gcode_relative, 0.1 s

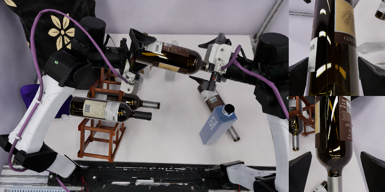R 259 -135 452, 44 86 -26, 81 -26 52, 84. L 293 0 447, 18 -93 -32, -35 25 -90, 74. Camera -120 -7 981, 45 3 -89, 2 -100 -2

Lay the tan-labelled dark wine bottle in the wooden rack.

T1 G91 G1 X3.5 Y2.9 Z-5.0 A0.0 B0.2 C0.1 S84.4
T2 G91 G1 X-0.5 Y-0.6 Z2.6 A-0.4 B-0.6 C0.1 S33.0
